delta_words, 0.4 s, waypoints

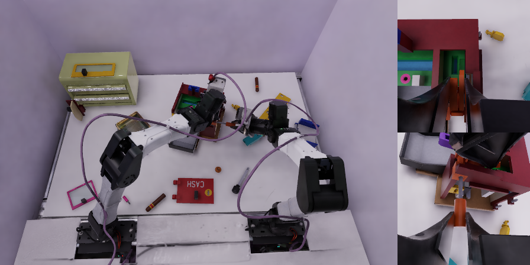R 145 816 519, -87 34 37, 22 -39 89, 16. L 63 796 589, 23 50 84, 96 1 -27, 19. Camera 958, 1 86 51, 100 -1 0

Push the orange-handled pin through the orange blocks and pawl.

R right 2 down 2 tipnear 1 cw 1 close 16 L down 2 near 3 tipnear 1 close 19
